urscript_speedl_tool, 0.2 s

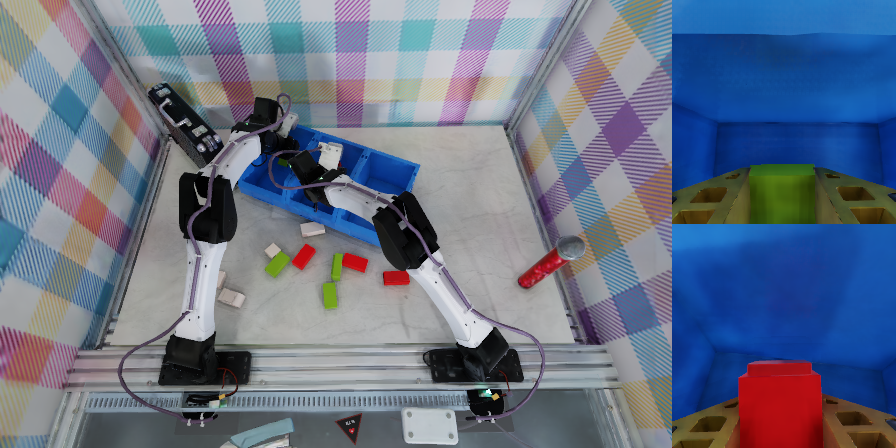R -17 813 652, 25 55 80, 96 -2 -28, 31. L -158 794 723, 24 80 55, 92 0 -40, 31. Camera 852, -1 87 50, 100 1 0

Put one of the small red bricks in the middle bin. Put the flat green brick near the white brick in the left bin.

speedl(in_tool([0.001, 0.002, 0.001, 0.00, 0.00, 0.00]), a=5) # right
rq_move(255) # right
speedl(in_tool([-0.001, 0.000, 0.004, -0.03, -0.01, 0.01]), a=5) # left
rq_move(201) # left
